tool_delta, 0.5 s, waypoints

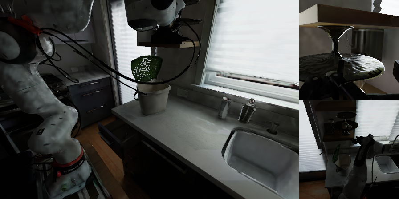R 93 -51 784, 17 19 97, -99 0 17, 71. Camera 541, 0 44 90, 100 1 0

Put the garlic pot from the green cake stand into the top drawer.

R395483511514506503500
